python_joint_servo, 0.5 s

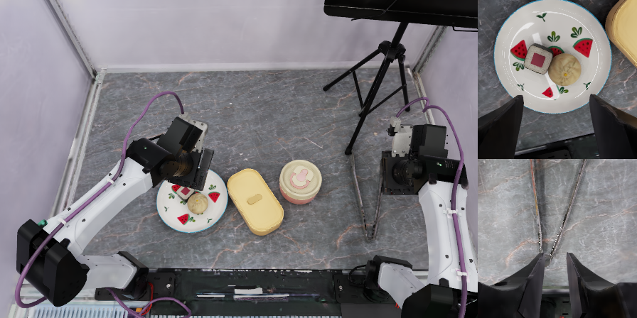R joints -11 60 55 -59 -5 -10, 215 -333 155, 47 0 -88, 1 -100 1, 25. L joints -34 74 63 -53 -9 -15, 240 165 152, 45 -11 -88, -28 -96 -2, 66. Camera -169 7 969, 49 3 -87, 1 -100 -3
right.servo_j([-0.192, 1.040, 0.968, -1.023, -0.086, -0.175])
right.gripper.move(0.025)
left.servo_j([-0.591, 1.291, 1.102, -0.921, -0.162, -0.260])
left.gripper.move(0.066)

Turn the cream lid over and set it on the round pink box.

right.servo_j([-0.190, 1.041, 0.969, -1.018, -0.086, -0.171])
right.gripper.move(0.024)
left.servo_j([-0.550, 1.270, 1.094, -0.930, -0.130, -0.221])
